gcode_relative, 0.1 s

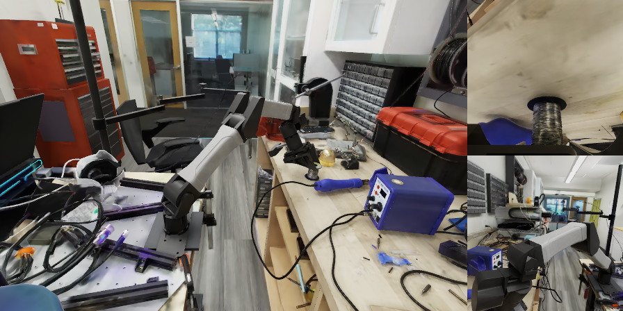R 488 266 59, 46 -28 -84, 53 85 0, 52. Camera 131 -487 467, 4 90 -44, 100 -4 3

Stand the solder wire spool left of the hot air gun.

G91 G1 X-0.1 Y0.5 Z0.1 A0.0 B0.0 C0.0 S12.1
